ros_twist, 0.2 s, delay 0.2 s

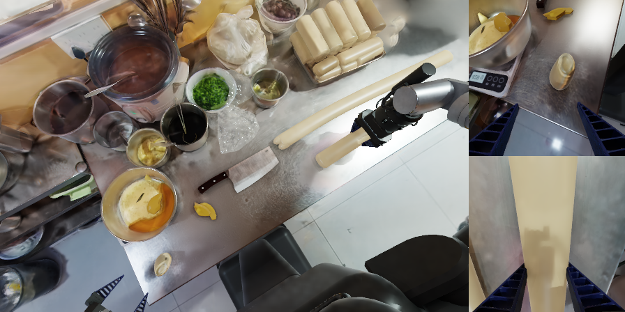R 220 -552 17, 0 0 -100, -100 -2 0, 51. L 189 316 80, 38 -62 -68, -91 -38 -16, 84. Camera 230 -40 772, 20 -12 -97, -51 -86 0

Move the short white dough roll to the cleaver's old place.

right_twist: {linear: {x: -0.001, y: 0.006, z: 0.030}, angular: {x: 0.00, y: 0.00, z: 0.00}}
right_gripper: {position: 0.048}
left_twist: {linear: {x: 0.000, y: 0.000, z: 0.000}, angular: {x: 0.00, y: 0.00, z: 0.00}}
left_gripper: {position: 0.085}
